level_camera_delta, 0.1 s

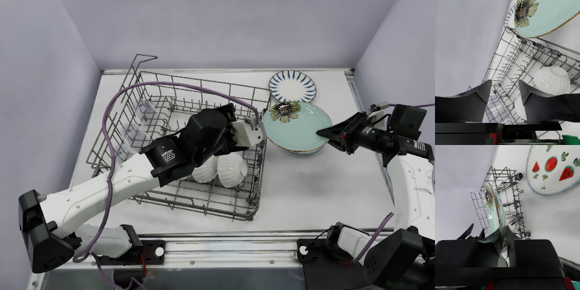R 304 626 402, -54 49 68, 43 86 -28, 11. L 18 573 398, 51 42 75, 37 68 -63, 62. Camera 856, 0 87 50, 100 0 0

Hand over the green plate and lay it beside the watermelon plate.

R500512460496490513489 L494538496481490506501
